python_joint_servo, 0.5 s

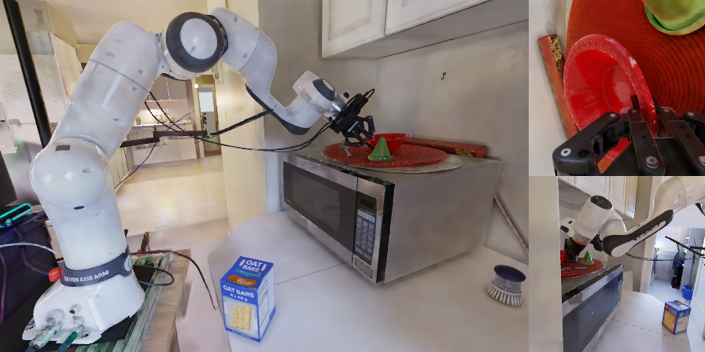R joints 25 33 -3 -85 -53 151 -15, 799 288 347, 73 -13 -67, -65 12 -75, 15. Camera 301 -510 491, 13 95 -27, 99 -15 -4
arm.servo_j([0.437, 0.571, -0.045, -1.489, -0.920, 2.629, -0.270])
arm.gripper.move(0.015)

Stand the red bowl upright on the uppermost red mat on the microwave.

arm.servo_j([0.412, 0.601, -0.010, -1.445, -0.877, 2.605, -0.325])
